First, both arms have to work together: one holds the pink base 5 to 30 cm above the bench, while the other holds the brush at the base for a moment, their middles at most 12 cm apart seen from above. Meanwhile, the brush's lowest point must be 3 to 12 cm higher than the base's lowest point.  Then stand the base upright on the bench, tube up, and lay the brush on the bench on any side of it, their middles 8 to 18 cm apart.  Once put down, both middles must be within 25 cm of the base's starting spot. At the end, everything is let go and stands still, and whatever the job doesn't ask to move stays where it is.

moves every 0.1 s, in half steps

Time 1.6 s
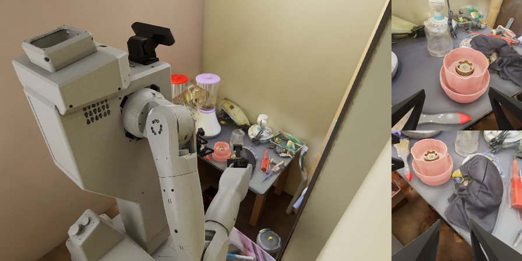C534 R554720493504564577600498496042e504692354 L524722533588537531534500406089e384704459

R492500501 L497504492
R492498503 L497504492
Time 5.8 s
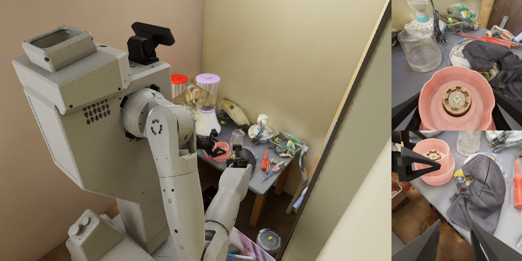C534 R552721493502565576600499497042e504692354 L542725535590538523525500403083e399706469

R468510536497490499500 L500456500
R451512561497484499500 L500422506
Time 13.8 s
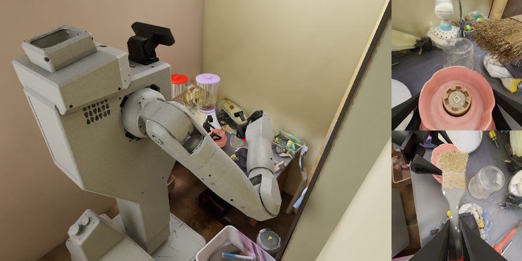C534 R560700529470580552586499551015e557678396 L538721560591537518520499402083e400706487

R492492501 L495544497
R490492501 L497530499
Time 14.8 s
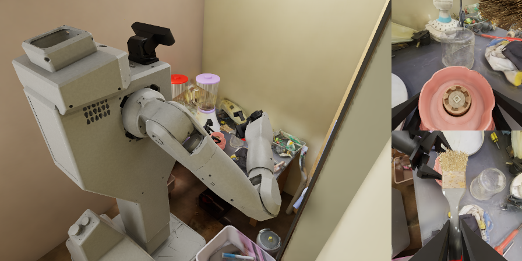C534 R559699529469580552585500552015e557678396 L538725560591538519521499402083e400706486

hold
hold
L500502500501498502514
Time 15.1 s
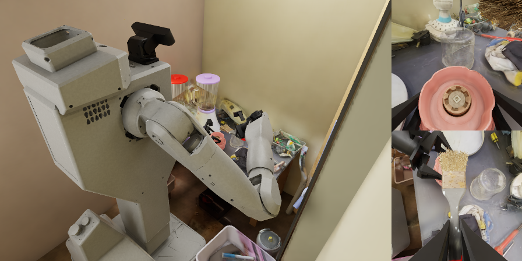C534 R559699529469580552585500552015e557678396 L538725560591538519521499402083e400706486

L500500500501498502508
L500498500500500500507
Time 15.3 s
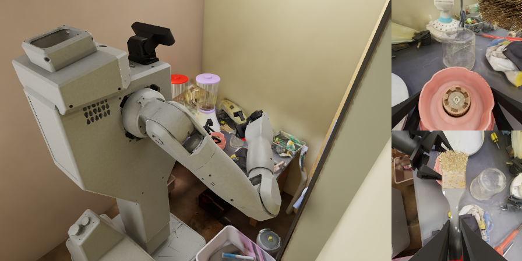C534 R559699529469580552585500552015e557678396 L538725560591538520521500402088e400706486

L500500500
L500504500
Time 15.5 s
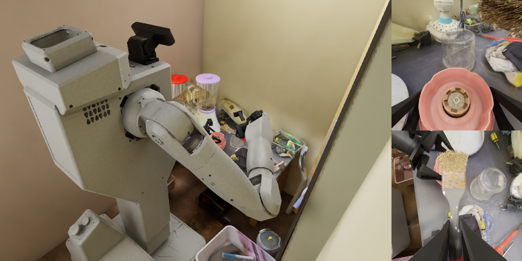C534 R559699529469580552585500552015e557678396 L538725560591538520521500402089e400706486

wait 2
L482492496
L466482493
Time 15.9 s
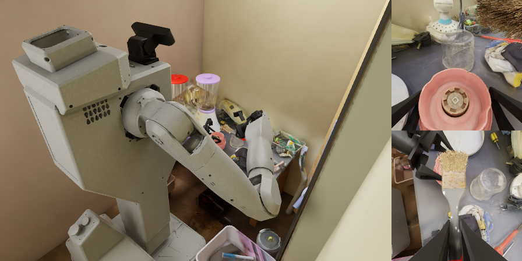C534 R559699529469580552585500552015e557678396 L537723559591537519521500402089e399706485

R480514498503496501490 L438472485
R460526499503494503490 L417470486
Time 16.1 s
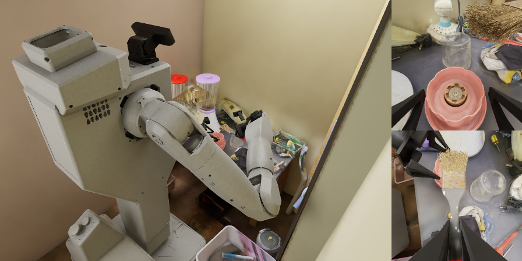C534 R558699529468579553585499553015e556678396 L531719558591537519521500402089e394706483

R427550495504492505490 L406474477
R407566493504490507490 L404480465
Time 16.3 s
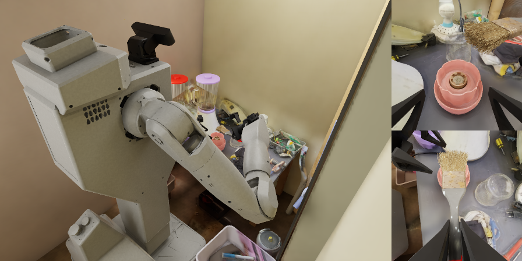C534 R551703529465577554583499556015e552681395 L522716556591536520522500402089e385705480

R392578492505486509490 L414486459
R394582492506486506490 L426492462
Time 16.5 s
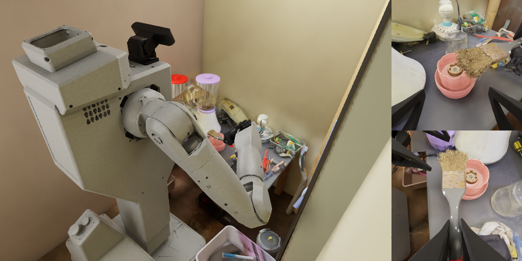C534 R540711529460575553580500560015e547685393 L514714552591537520522500402089e378704476

R412590496506490504490 L446496470
R427600497504492505490 L459498478
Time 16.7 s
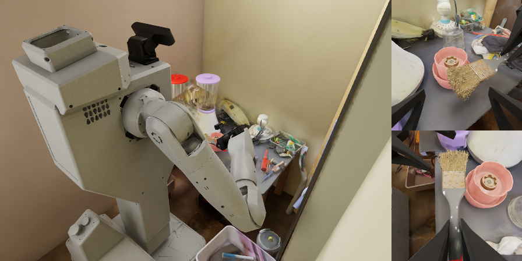C534 R531719529457573554577499564015e542688392 L509714549591537520521500402089e373703473

R456602500 L478498491
R482600502 L491498497
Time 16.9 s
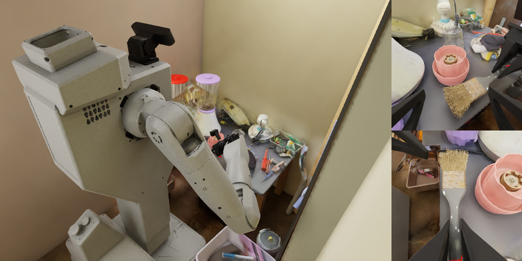C534 R526729529455572553576500565015e538691392 L507714548591538520521500402089e371702472

R496580499
R504558501
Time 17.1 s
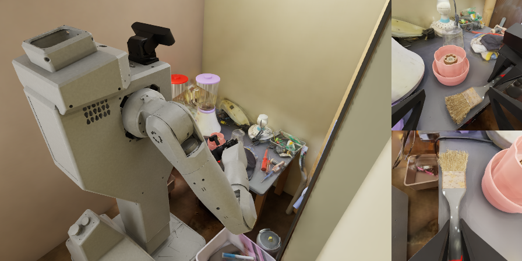C534 R526737529455572553576501565015e536692393 L507714548591538520521500402089e371702472

R503538501
R500528500
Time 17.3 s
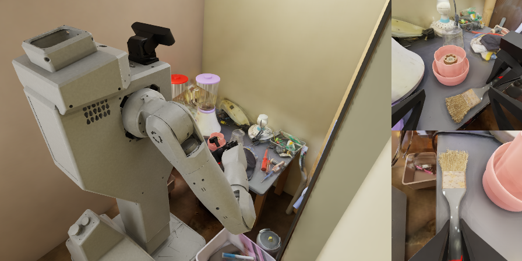C534 R526739529455572553576500565015e535693393 L507714548591538519521500402089e371702472

R502516499
R501508497
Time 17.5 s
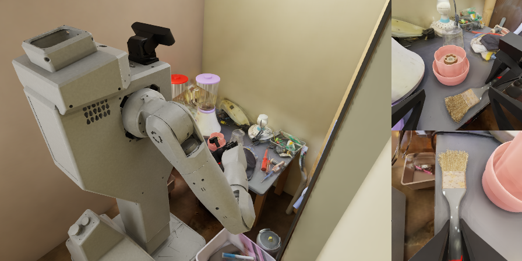C534 R526739529455572553576500565015e535693393 L507714548591538519521500402089e371702473

R503508497
R503506497
R504506499
R503506497
R503506497
R504506499
R501506497
R501504497
R504504499
R502504499
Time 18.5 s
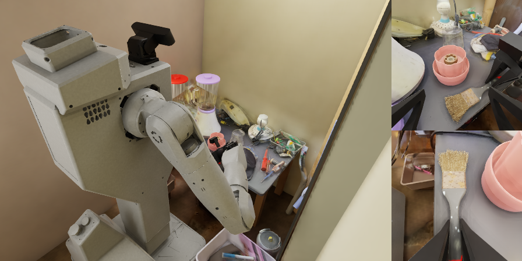C534 R527739529455572554577500564015e535693393 L507714548591538519521500402089e371702473

R502502499499502498522
R500502500499500498522
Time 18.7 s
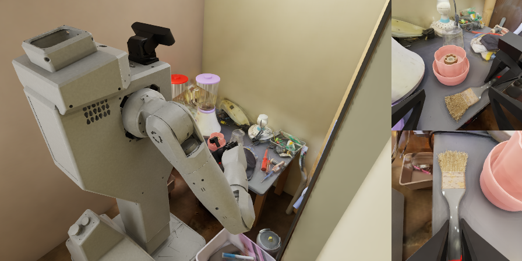C534 R528739530457572555577498563026e535693393 L507714548591538519521500402089e371702473

R497502499500500500518
R490502495
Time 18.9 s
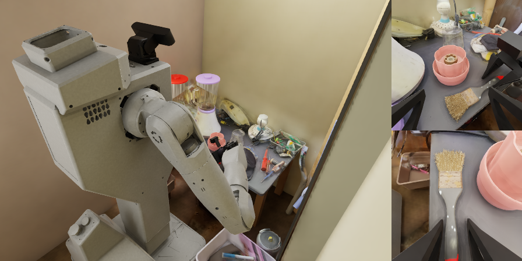C534 R528739530457572555577498563035e535693393 L507714548591538519521500402089e371702473

R491502497
R492502496
R492502496
R501482489
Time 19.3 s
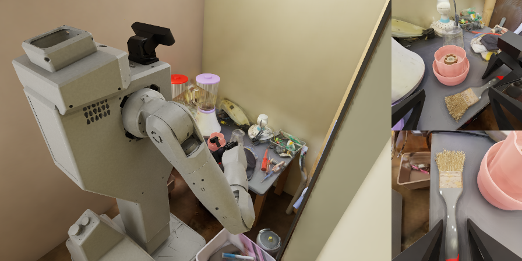C534 R528739530457572554577499563035e535693393 L507714548591538519521500402089e371702473

R509462482
R531436466
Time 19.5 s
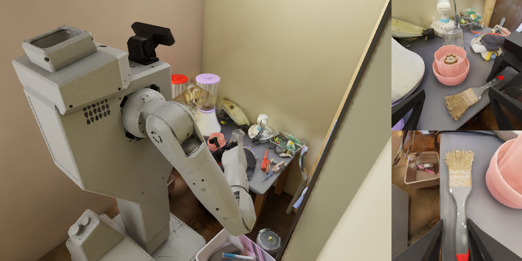C534 R526737526454572552576502565035e536692390 L507714548591538519521500402089e371702473

R550416460
R562416458504502494500
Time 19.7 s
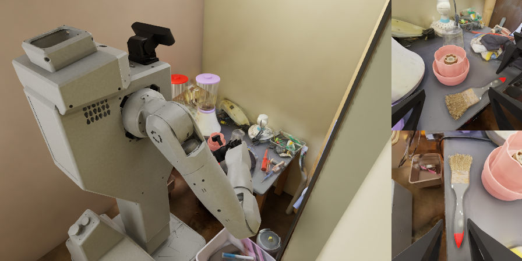C534 R531729521455572552576501565035e539689386 L507714548591538519521500402089e371702473

R557428457
R542448467
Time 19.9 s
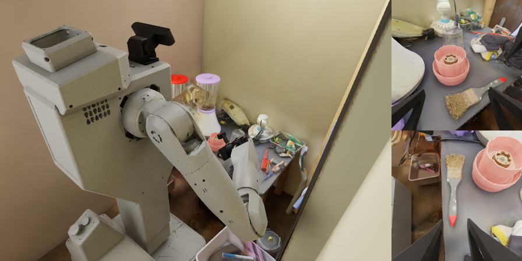C534 R537723517456573553577500564035e543686381 L507714548591538519521500402089e371702473

R528460476
R516474490
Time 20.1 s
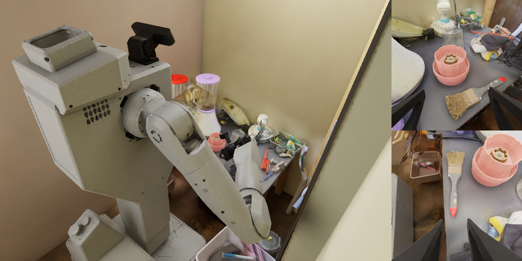C534 R539721514456573552577500564035e544684379 L507714548591538519521500402089e371702473

R507482502
R507488508
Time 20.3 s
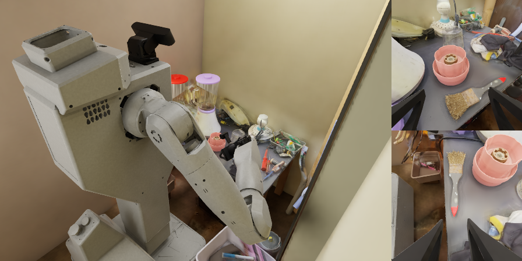C534 R539721514456573552577500564035e545684378 L507714548591538519521500402089e371702473

R508488510
R508486510
R504490507
R504492505
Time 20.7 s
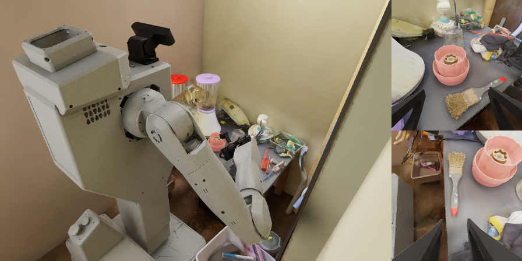C534 R539720514456573553577500564035e545684378 L507714548591538519521500402089e371702473

R503496503
R501498504
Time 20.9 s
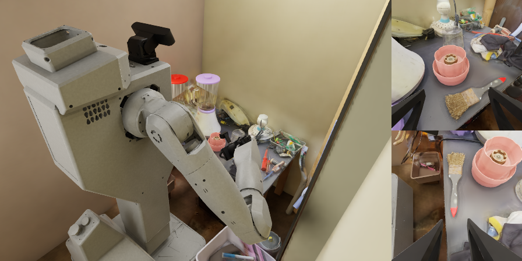C534 R539720514456573553577500564035e545684378 L507714548591538519521500402089e371702473

hold
hold
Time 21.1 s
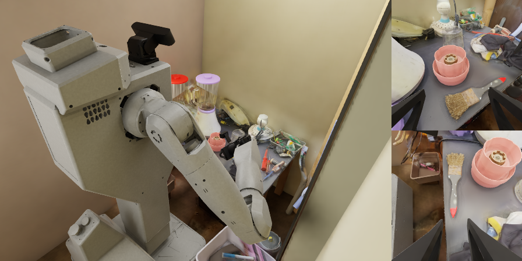C534 R539720514456573553577499564035e545684379 L507714548591538519521500402089e371702473

hold
hold
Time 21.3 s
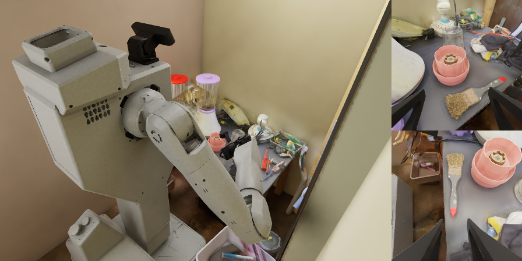C534 R539720514456573553577499564035e545684379 L507714548591538519521500402089e371702473

hold
hold
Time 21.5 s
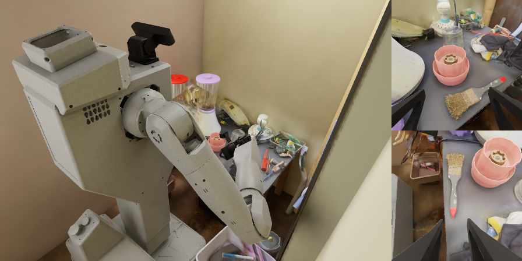C534 R539720514456573553577499564035e545684379 L507714548591538519521500402089e371702473

hold
hold
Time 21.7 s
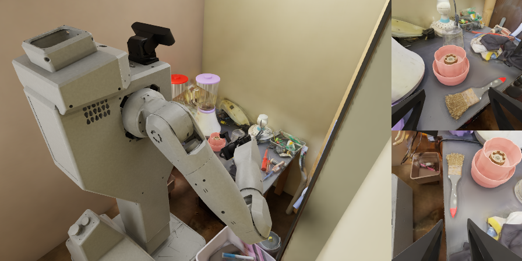C534 R539720514456573553577499564035e545684379 L507714548591538519521500402089e371702473

hold
hold
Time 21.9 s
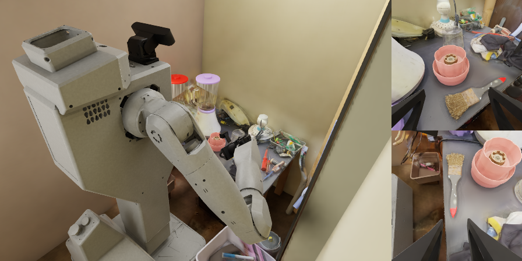C534 R539720514456573553577499564035e545684379 L507714548591538519521500402089e371702473

hold
hold
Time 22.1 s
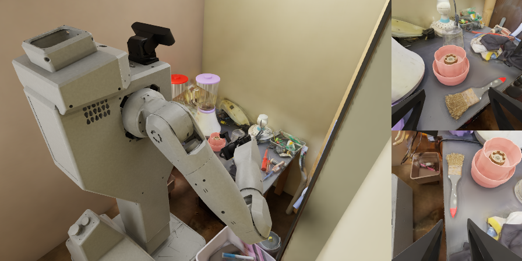C534 R539720514456573553577499564035e545684379 L507714548591538519521500402089e371702473

done
